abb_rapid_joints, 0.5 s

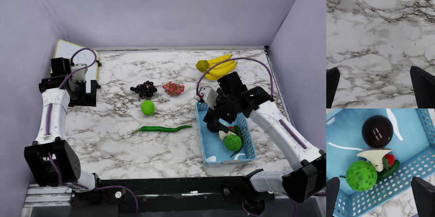R joints 25 76 72 -63 -3 -38, 251 -200 178, 31 21 -93, 86 -47 18, 88. L joints 10 87 80 -56 6 10, 333 355 173, 46 -2 -89, -3 -100 1, 89. Camera -145 47 964, 49 -2 -87, -3 -100 0
T_ROB_R: MoveAbsJ [25.2,76.3,72.1,-63.5,-3.4,-37.7], vmax, fine, tool0;
T_ROB_R: g_MoveTo 88.3;
T_ROB_L: MoveAbsJ [10.3,87.3,79.6,-55.6,6.2,10.0], vmax, fine, tool0;
T_ROB_L: g_MoveTo 89.1;

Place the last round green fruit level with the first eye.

T_ROB_R: MoveAbsJ [24.2,69.2,64.3,-70.2,2.8,-33.1], vmax, fine, tool0;
T_ROB_R: g_MoveTo 89.0;
T_ROB_L: g_MoveTo 89.2;
